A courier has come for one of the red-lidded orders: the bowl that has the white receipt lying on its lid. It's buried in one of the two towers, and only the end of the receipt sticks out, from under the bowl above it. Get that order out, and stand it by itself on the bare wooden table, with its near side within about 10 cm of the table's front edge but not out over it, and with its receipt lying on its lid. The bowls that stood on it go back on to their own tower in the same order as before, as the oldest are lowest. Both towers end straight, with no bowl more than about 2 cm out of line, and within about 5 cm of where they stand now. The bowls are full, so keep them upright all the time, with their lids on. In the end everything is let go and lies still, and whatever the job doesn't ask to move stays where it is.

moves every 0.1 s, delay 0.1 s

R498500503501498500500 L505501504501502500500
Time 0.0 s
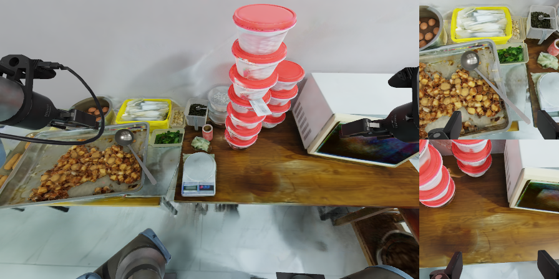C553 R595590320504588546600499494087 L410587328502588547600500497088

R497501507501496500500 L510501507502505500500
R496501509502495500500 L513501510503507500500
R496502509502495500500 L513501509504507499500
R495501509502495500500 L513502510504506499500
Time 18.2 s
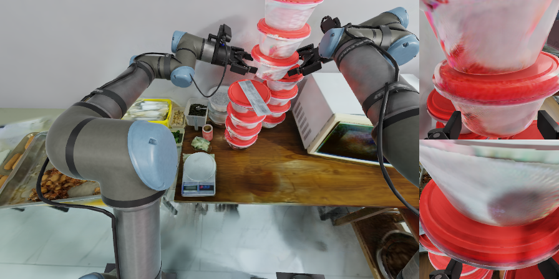C553 R571592408416552514516500599088 L546590410596527498498501400088

R511497511 L515498509
R507498508 L511499506
R507498507 L511499505
R508498508 L512499507
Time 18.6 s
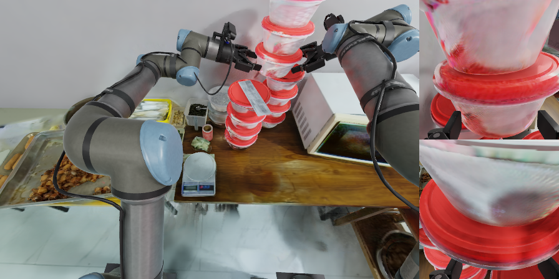C553 R574592411416552514516500599088 L549589413597526499498501400088

R511498511 L515499510500501499500
R511498511 L515499510
R510498511500501501500 L514499510500502499500
R507498508 L511499506
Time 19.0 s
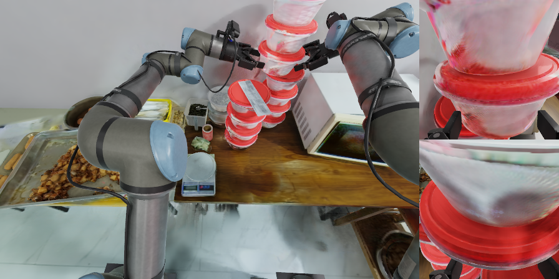C553 R578592415416552514516500599088 L553589417597525498498501400088

R507499508 L511500506
R508498509 L512500506
R511499511 L515500509500501499500
R511499511 L515501509
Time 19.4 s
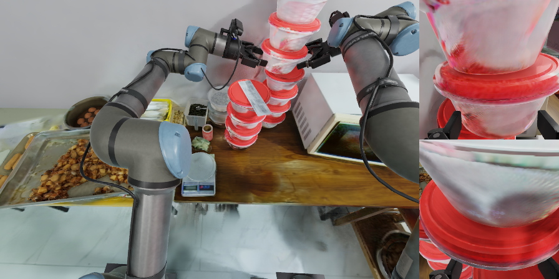C553 R582591418416552515517500598088 L557589421597525497497501400088

R511500511500501500500 L515501509
R510501511 L515502509500501499500
R510502511 L515504509
R510503510 L515504508500501498500
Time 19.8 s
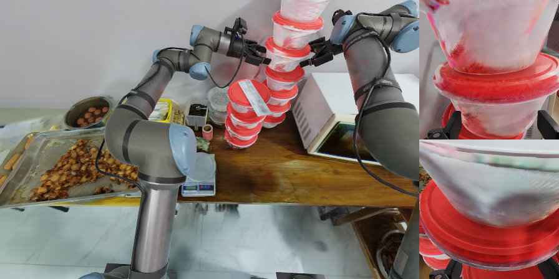C553 R586592422416552516518500598088 L561589425597524497496502400088

R509503509 L513504506
R507505507 L511505504
R505506506 L509507503
R504507505 L509508503
